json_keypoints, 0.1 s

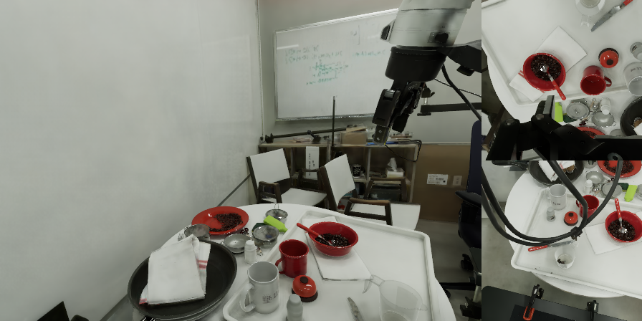R 411 20 444, 20 -22 -96, 30 94 -15, 83. Camera 392 564 534, 56 -79 -25, -83 -56 -7
{"arm": {"points": [387.0, 46.2, 559.2, 395.4, -28.3, 452.2, 426.6, 68.9, 436.8]}}

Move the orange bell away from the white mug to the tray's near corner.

{"arm": {"points": [409.0, 46.6, 527.3, 408.3, -23.7, 417.2, 449.8, 70.0, 405.4]}}
